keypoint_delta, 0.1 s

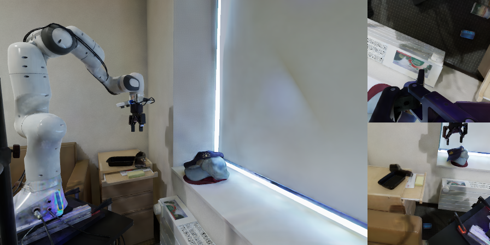R -278 190 1100, 3 98 -18, -70 15 70, 88. Camera 524, 0 12 99, 100 -1 0

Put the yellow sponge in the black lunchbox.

R483553561485508506501496522
